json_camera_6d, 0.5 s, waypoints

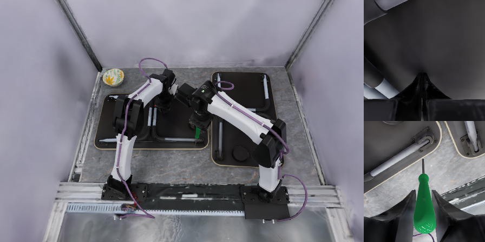R 75 31 842, 14 30 94, 83 49 -28, 21. L -95 -47 1075, 7 39 92, 93 31 -20, 0. Camera 944, -3 -47 -88
{"right": {"position": [0.075, 0.031, 0.842], "rotation": [0.540, -0.823, 0.176, 0.829, 0.486, -0.277], "gripper": 0.021}, "left": {"position": [-0.095, -0.047, 1.075], "rotation": [0.365, -0.867, 0.339, 0.929, 0.314, -0.198], "gripper": 0.000}}

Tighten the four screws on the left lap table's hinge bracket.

{"right": {"position": [0.088, 0.026, 0.813], "rotation": [-0.501, -0.859, 0.104, 0.854, -0.471, 0.220], "gripper": 0.000}, "left": {"position": [-0.094, -0.035, 1.096], "rotation": [0.367, -0.860, 0.355, 0.928, 0.314, -0.199], "gripper": 0.000}}
